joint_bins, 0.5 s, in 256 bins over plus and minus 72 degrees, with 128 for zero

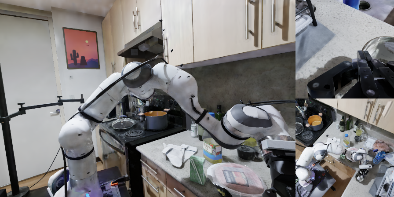R joints -8 45 -40 -89 -29 118 -70, 409 -569 135, -56 -57 -60, -70 71 -2, 5. Camera 30 -665 465, 41 91 -10, 91 -42 -7

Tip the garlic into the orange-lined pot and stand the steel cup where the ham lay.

129 129 127 128 129 128 127 0
